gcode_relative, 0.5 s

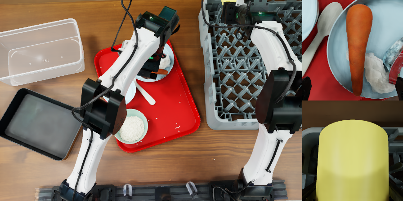R 600 -277 138, 71 -1 -71, -3 -100 -1, 66. L 425 28 95, 8 11 -99, 97 -25 5, 94. Camera 40 23 891, 30 0 -95, -3 -100 -1

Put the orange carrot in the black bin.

T1 G91 G1 X-0.4 Y0.0 Z0.3 A0.0 B0.0 C0.0 S25.8
T2 G91 G1 X0.3 Y0.0 Z0.0 A0.1 B-0.1 C0.1 S94.6
